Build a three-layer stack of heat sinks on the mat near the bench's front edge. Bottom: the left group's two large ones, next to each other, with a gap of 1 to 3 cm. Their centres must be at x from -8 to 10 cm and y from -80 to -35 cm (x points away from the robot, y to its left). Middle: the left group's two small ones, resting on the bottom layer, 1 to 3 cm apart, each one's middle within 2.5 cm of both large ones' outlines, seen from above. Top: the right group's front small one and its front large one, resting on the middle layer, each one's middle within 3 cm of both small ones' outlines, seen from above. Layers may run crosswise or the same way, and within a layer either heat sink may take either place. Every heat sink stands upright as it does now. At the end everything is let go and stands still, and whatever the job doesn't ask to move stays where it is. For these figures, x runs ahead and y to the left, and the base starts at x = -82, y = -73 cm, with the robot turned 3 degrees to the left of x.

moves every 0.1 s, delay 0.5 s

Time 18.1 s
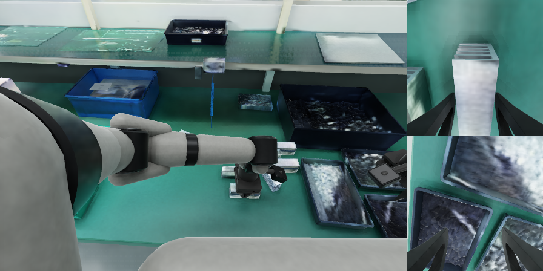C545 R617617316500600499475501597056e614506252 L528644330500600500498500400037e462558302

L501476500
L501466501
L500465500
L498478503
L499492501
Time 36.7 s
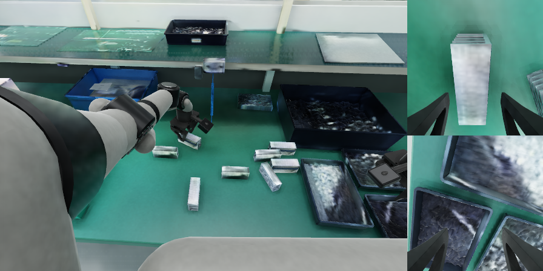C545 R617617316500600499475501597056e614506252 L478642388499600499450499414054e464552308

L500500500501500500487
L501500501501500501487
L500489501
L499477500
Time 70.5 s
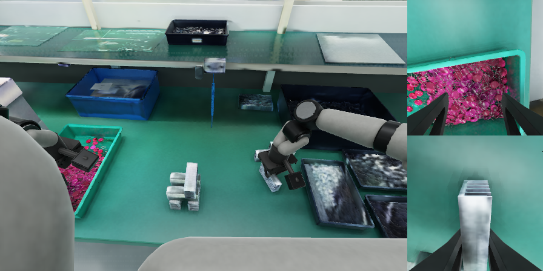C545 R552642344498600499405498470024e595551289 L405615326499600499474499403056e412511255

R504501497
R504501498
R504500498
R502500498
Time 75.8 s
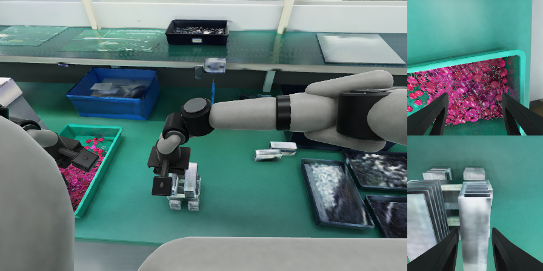C545 R474620329499600500400499506034e559541306 L405615326499600499474499403056e412511255

R507498498
R501497500
R501498500
R501498500
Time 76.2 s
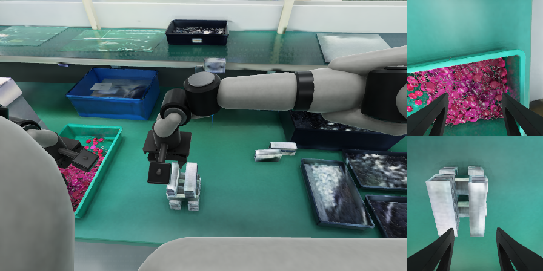C545 R475605327498600500400498505044e563534306 L405615326499600499474499403056e412511255

R500498500
R500498499
hold
hold
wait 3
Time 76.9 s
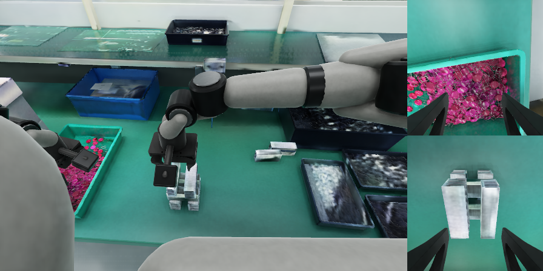C545 R480604324500600500400500506055e566530305 L405615326499600499474499403056e412511255

hold
hold
hold
hold
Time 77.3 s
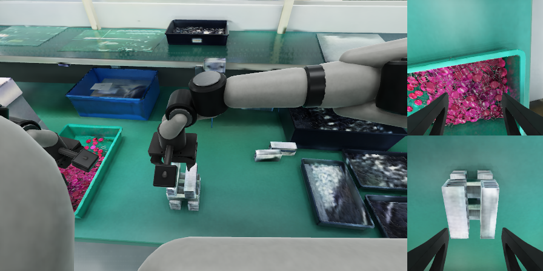C545 R479604324500600500400500506055e566530305 L405615326499600499474499403056e412511255

hold
hold
hold
hold
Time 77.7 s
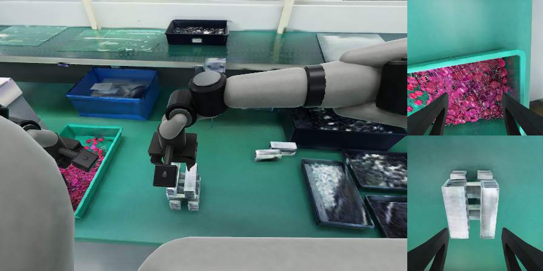C545 R479604324500600500400500506055e566530305 L405615326499600499474499403056e412511255

hold
hold
hold
hold
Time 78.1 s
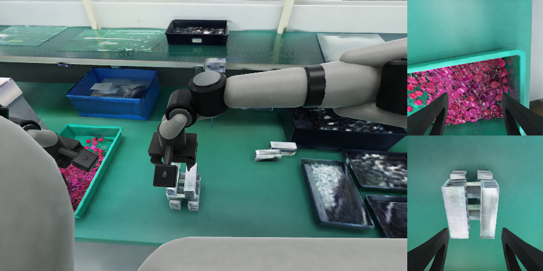C545 R479604324500600500400500506055e566530305 L405615326499600499474499403056e412511255

done
